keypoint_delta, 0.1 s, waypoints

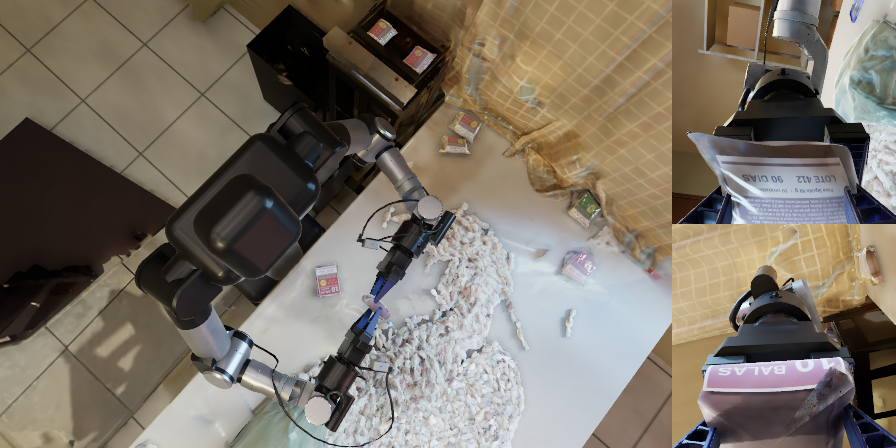R 107 1157 9, 59 -2 81, -16 98 14, 65. L 95 1150 33, -60 2 -80, -15 98 13, 57. Camera 1411, 0 98 20, 100 0 0

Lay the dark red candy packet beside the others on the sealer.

R500501500505466495495531505 L500502500504461496492542507
